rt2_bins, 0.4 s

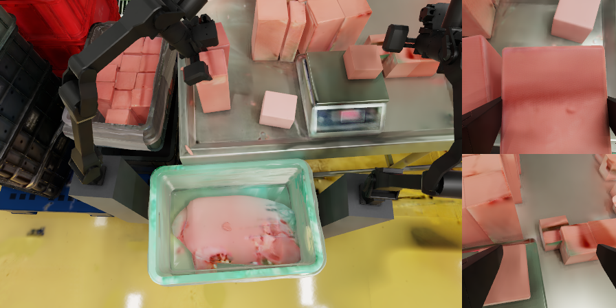R 355 -445 270, 77 -2 -64, -2 -100 0, 86. L 275 92 204, 10 -46 -88, -98 -21 0, 79. Camera -246 -2 916, 35 1 -94, 7 -100 1

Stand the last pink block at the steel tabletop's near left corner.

0 128 128 128 128 128 128 0 128 128 127 126 127 128 0
